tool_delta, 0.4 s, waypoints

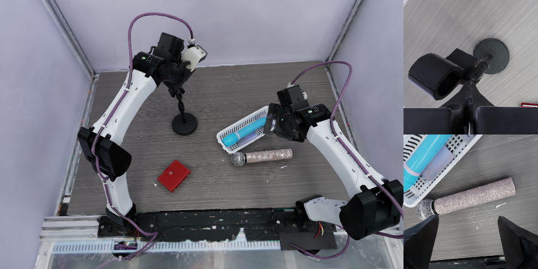R 223 787 458, -1 86 50, 97 13 -21, 72. L -113 691 608, 26 78 57, 69 27 -67, 0. Camera 953, -4 86 51, 100 5 0

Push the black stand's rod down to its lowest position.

R506497496502503500500 L500500500500500500501
